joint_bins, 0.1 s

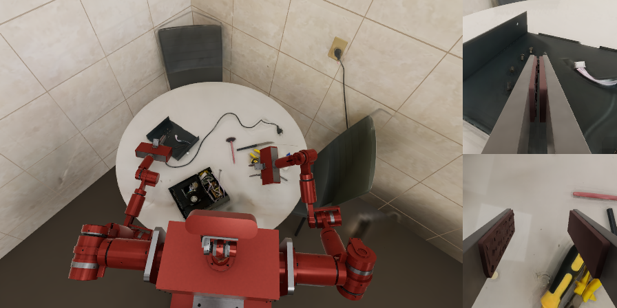R joints 144 -89 -103 -73 42 102 -76, 470 -102 90, 20 54 -82, 94 13 31, 46. L joints -99 -91 99 -89 5 29 -6, 657 376 37, 92 -11 -37, -12 -99 0, 1. Camera -119 -17 1225, 51 2 -86, 7 -100 3

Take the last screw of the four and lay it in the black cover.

128 128 128 128 128 128 128 127 128 128 128 130 128 126 128 0
